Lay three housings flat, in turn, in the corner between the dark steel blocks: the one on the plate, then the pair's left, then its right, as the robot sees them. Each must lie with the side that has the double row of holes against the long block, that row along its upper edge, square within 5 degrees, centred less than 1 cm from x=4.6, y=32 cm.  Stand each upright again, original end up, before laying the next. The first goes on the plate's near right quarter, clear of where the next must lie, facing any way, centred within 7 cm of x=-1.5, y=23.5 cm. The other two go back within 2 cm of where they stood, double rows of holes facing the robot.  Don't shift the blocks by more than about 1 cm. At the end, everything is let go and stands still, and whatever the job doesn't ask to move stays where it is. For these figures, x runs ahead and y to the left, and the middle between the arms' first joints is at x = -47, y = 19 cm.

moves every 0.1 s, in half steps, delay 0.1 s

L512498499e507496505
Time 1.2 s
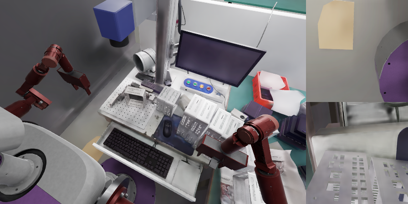C554 R567666285497600500414497552092e606641221 L390666394499600502590502457092e325647378

L550488499506498495500e530486521
L594476496511496493500e556472536
L630466489515496490500e580452552
L651458478519496488500e595434559
L658454469521496488500e607416557
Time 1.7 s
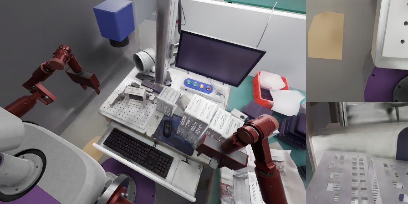C554 R567666285497600500414497552092e606641221 L414662391504599511593501463092e338637385

L655456462523494490500e612400553
L642460455525492491500e613386543
L622466457525492491500e606382529
L601472461523492494500e592388517
L575480470519492494500e577400506
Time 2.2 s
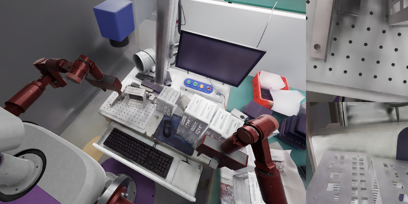C554 R567666285497600500414497552092e606641221 L448654381509595531596501472092e362614395

L554488480516494496500e556422500
L531492491512496497500e534452498
L514494495506500497500e514480499
L506494495
L506496497
